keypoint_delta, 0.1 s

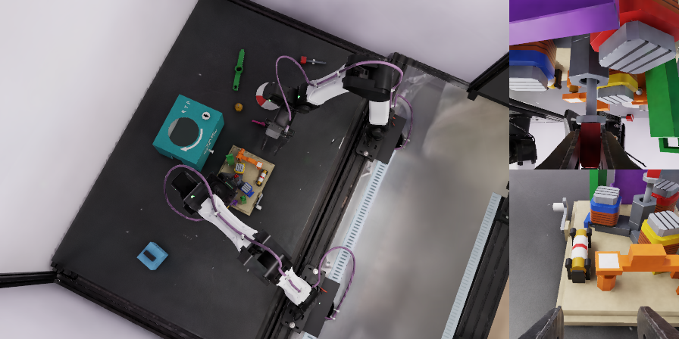R 55 1307 363, -42 37 -83, -90 -3 44, 40. L -58 1267 256, 48 70 54, -75 0 66, 11. Camera 1369, 0 98 22, 100 0 0

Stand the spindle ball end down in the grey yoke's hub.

R500500500496500502504500499 L502514498506502493490502507
